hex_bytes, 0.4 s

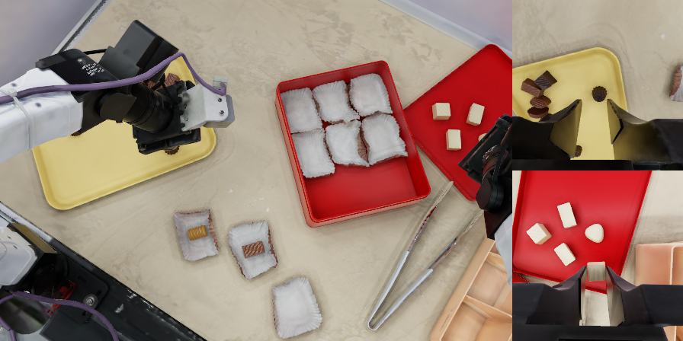R 375 699 211, 43 73 54, 79 -1 -61, 26. L -144 696 257, 38 92 10, 13 5 -99, 39. Camera 751, 0 96 27, 100 0 0

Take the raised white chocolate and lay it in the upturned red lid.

7C37FF844800800800D157BD81A86A7B57C17E68C8
